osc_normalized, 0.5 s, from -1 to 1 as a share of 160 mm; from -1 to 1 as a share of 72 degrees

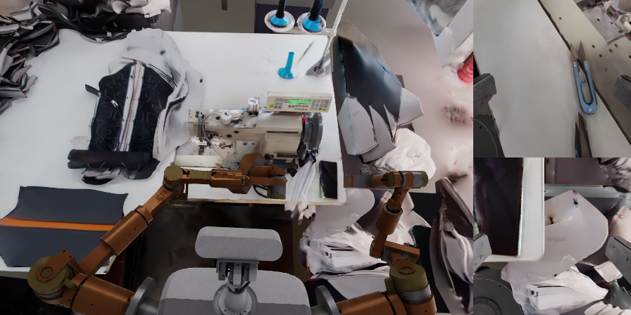R 434 -455 104, 30 0 -96, 0 -100 0, 84. L 460 40 76, 25 59 -76, 90 -44 -4, 84. Camera -5 9 1235, 42 0 -91, 5 -100 2

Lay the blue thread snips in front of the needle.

[0.000, 0.000, 0.000, 0.000, 0.000, 0.000, -0.98, 0.023, -0.008, 0.007, 0.004, -0.039, 0.026, -1.00]
